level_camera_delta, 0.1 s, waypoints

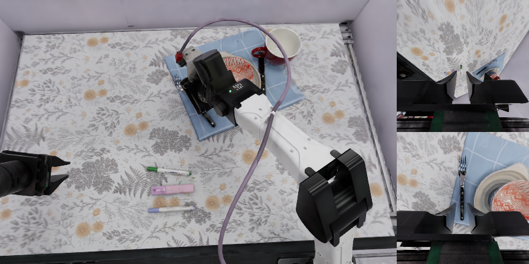R 4 675 326, -39 78 49, 78 0 62, 30. L -303 572 102, -2 94 33, 11 -33 94, 26. Camera 746, 0 95 32, 100 0 0

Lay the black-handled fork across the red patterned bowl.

R498531503500499500499 L500500500500500500501
